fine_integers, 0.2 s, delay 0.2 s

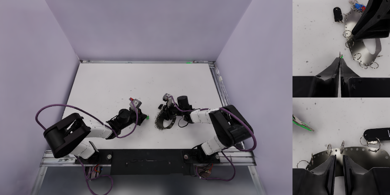R 255 -93 25, 30 78 -54, 77 -54 -34, 11. L 231 14 71, 60 -72 -34, -62 -69 38, 4. Camera -110 11 854, 52 -1 -86, -1 -100 0
25516,-9327,2471,-21073,-8740,-8563,1073,23138,1369,7138,20707,-4874,11880,353

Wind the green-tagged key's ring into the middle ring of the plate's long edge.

25992,-9159,3232,-20875,-8413,-8906,1040,23700,815,8077,20394,-4630,11891,0
